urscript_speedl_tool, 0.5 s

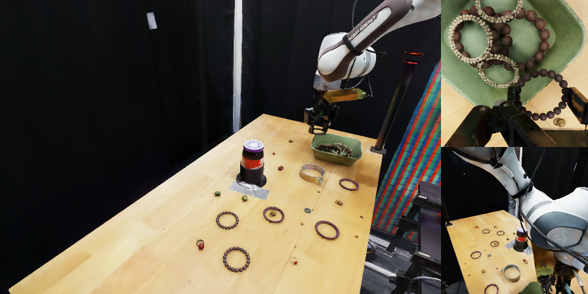R 388 393 817, 2 100 -3, -96 1 -27, 62. Camera 484, 0 50 87, 100 1 0

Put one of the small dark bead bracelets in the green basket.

speedl(in_tool([0.108, -0.054, 0.002, 0.00, -0.01, 0.01]), a=5)
rq_move(191)
